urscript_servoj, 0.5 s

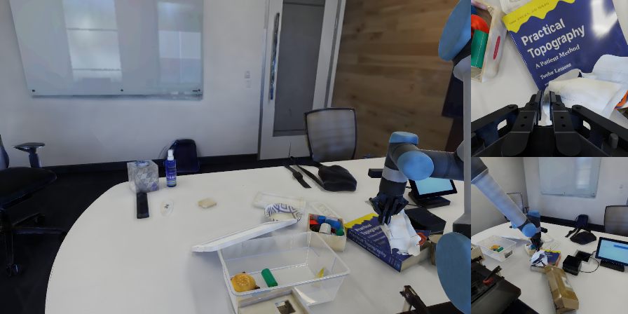R joints -210 -58 115 -148 -90 -17, 532 -150 138, 0 0 -100, -21 -98 0, 9. Camera -142 603 661, 90 -28 -34, -29 -96 4
servoj([-3.6603, -1.0115, 2.0154, -2.5785, -1.5707, -0.3047])
rq_move(227)

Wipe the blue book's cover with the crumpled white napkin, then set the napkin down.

servoj([-3.6348, -1.0187, 2.0136, -2.5686, -1.5703, -0.2793])
rq_move(255)
